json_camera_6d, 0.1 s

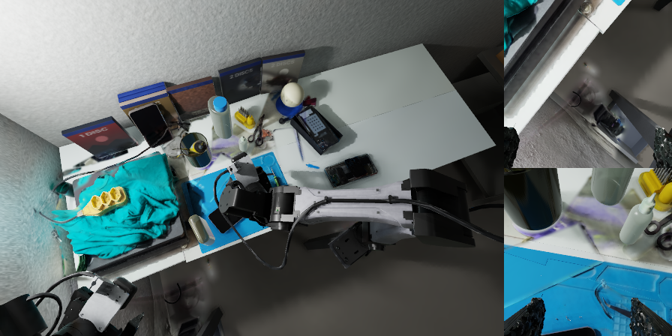R -30 22 694, -34 -41 85, 87 -48 12, 57. L -268 285 512, 16 4 99, 86 48 -16, 88. Camera 768, 1 -33 -94
{"right": {"position": [-0.030, 0.022, 0.694], "rotation": [-0.356, -0.779, -0.517, 0.872, -0.475, 0.117], "gripper": 0.057}, "left": {"position": [-0.268, 0.285, 0.512], "rotation": [0.484, -0.874, -0.046, 0.860, 0.484, -0.163], "gripper": 0.088}}

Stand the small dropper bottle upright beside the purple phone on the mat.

{"right": {"position": [-0.026, 0.003, 0.699], "rotation": [-0.357, -0.766, -0.535, 0.837, -0.516, 0.181], "gripper": 0.058}, "left": {"position": [-0.268, 0.285, 0.512], "rotation": [0.484, -0.874, -0.046, 0.860, 0.484, -0.163], "gripper": 0.088}}
